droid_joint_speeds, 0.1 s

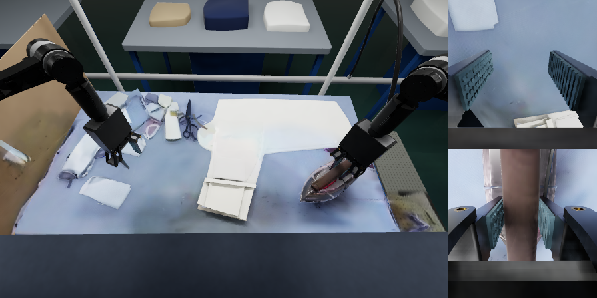R joints -10 24 -102 84 82 94, 428 -372 149, 0 0 -100, -85 -53 0, 30. L joints 5 42 -87 93 -86 76, 478 311 157, 0 -1 -100, 91 -42 0, 57. Torso joints 351. Base. Head 0 57. Camera 113 -1 771, 55 0 -84, 0 -100 -1

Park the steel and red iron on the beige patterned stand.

[0.00, -0.61, 0.12, 0.11, -0.08, -1.58, 0.80, 0.00, 0.00, 0.00, 0.00, 0.00, 0.00, 0.31, 0.000, 0.000, 0.000, 0.00, 0.00, 0.00]
